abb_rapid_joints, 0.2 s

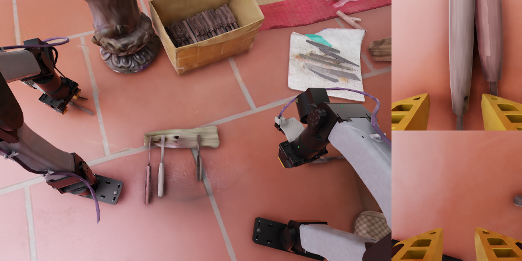R joints 14 84 55 -67 4 -18, 208 -258 93, -8 -9 -99, 54 -84 3, 24. L joints 33 98 51 -36 -7 -44, 240 477 18, 4 16 -99, 98 -22 0, 42. Camera -5 -6 709, 35 5 -94, 24 -97 3
T_ROB_R: MoveAbsJ [14.3,83.9,55.5,-67.1,3.7,-18.4], vmax, fine, tool0;
T_ROB_R: g_MoveTo 23.9;
T_ROB_L: MoveAbsJ [33.1,98.4,51.3,-36.1,-6.6,-44.0], vmax, fine, tool0;
T_ROB_L: g_MoveTo 41.6;

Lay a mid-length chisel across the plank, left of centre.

T_ROB_R: MoveAbsJ [1.4,81.2,55.1,-64.5,0.0,4.1], vmax, fine, tool0;
T_ROB_R: g_MoveTo 22.8;
T_ROB_L: MoveAbsJ [33.2,98.2,50.3,-35.7,-6.8,-43.6], vmax, fine, tool0;
T_ROB_L: g_MoveTo 42.4;
